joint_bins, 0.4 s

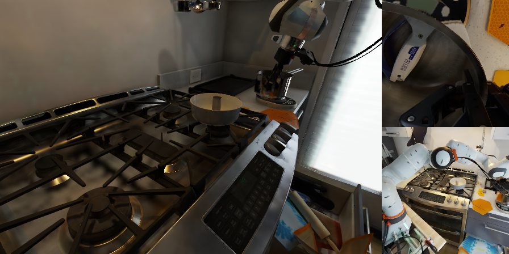R joints -18 58 -21 -61 37 125 -83, 724 -386 107, 26 7 -96, -56 82 -9, 8. Camera 163 409 333, 74 -49 -45, -53 -85 4

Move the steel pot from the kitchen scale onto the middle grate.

128 118 126 131 124 116 132 0
